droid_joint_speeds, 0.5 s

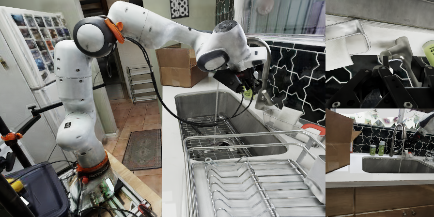R joints -30 13 -5 -105 30 150 -26, 628 -407 418, 57 -12 -81, 45 87 19, 40. Camera -119 -630 707, 60 67 -44, 70 -70 -12

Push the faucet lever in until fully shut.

[-0.08, 0.01, 0.04, 0.08, 0.13, 0.01, -0.33, 0.55]
